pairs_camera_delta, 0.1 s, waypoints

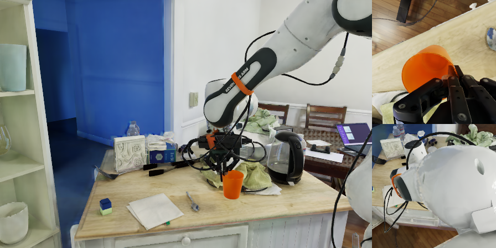R 133 193 872, 10 97 21, -97 4 25, 4. Camera 507, 2 -97 -23

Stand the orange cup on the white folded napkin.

position x=-3 y=+0 z=+3 rotation rx=-0.8 ry=-0.6 rz=+0.1 grip=-4
